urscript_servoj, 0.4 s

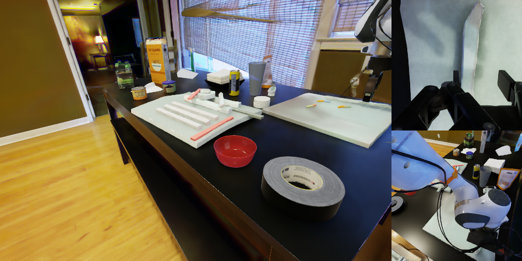R joints -51 41 -6 -105 8 145 -65, 343 -534 54, -1 1 -100, -6 100 2, 52. Camera 180 503 337, 71 -53 -46, -62 -78 -6
servoj([-0.8920, 0.7183, -0.1113, -1.8256, 0.1386, 2.5307, -1.1430])
rq_move(106)

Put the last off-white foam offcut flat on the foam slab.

servoj([-0.9021, 0.7828, -0.1021, -1.7796, 0.1488, 2.5656, -1.1488])
